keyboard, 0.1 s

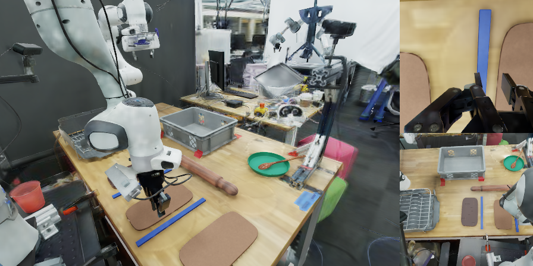R -149 465 443, 1 100 -1, -66 1 75, 32. Camera 546, -2 43 90, 100 5 0

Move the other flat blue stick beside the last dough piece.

> f2
